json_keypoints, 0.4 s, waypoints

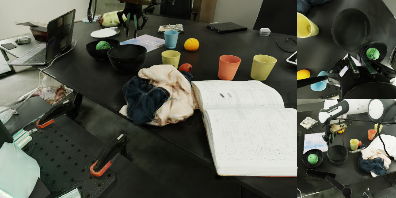R 644 303 126, -10 13 -99, -54 82 16, 33. Camera 53 -317 378, 60 54 -59, 65 -76 -2
{"arm": {"points": [655.8, 287.4, 244.2, 658.8, 280.9, 121.5, 629.8, 324.6, 130.0]}}

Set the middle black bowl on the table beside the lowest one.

{"arm": {"points": [631.4, 164.5, 248.4, 634.1, 160.2, 125.1, 602.2, 206.7, 136.2]}}
